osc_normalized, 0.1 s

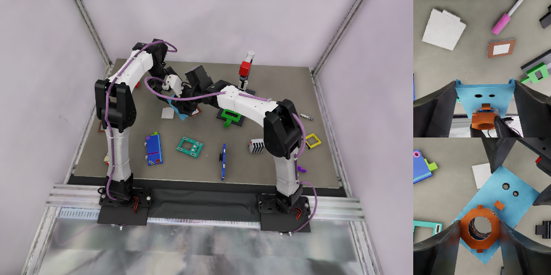R 355 112 150, 29 70 -66, 96 -23 18, 49. L 432 160 123, 16 -21 -97, 57 -78 26, 73. Camera -192 -1 869, 49 1 -87, 4 -100 2

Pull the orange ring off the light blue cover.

[0.000, 0.000, 0.000, 0.000, 0.000, 0.000, 0.21, 0.000, 0.000, 0.000, 0.000, 0.000, 0.000, -0.35]
